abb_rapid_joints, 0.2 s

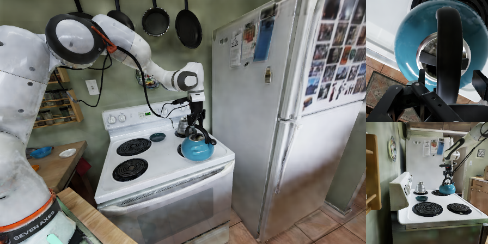R joints -14 30 -5 -91 3 121 79, 650 -220 175, -2 0 -100, 98 -19 -2, 67. Camera 9 -543 502, 78 51 -37, 52 -85 -8
MoveAbsJ [-14.2,30.2,-5.3,-91.0,3.2,120.8,79.4], vmax, fine, tool0;
g_MoveTo 66.7;

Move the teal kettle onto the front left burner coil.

MoveAbsJ [-14.0,28.9,-5.1,-93.5,3.5,123.3,79.5], vmax, fine, tool0;
